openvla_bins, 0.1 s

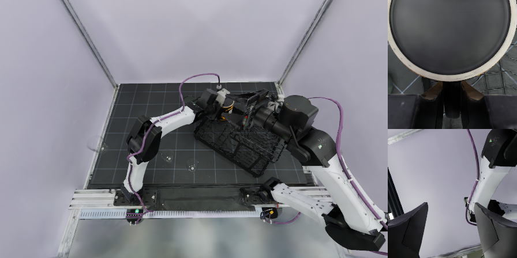R 108 -74 518, -67 -51 53, -6 76 65, 63. L 121 -85 894, 56 -16 81, 70 61 -37, 15. Camera 856, -2 -50 -87

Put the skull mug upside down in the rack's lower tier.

128 128 128 128 128 128 183 128 127 127 129 129 127 0
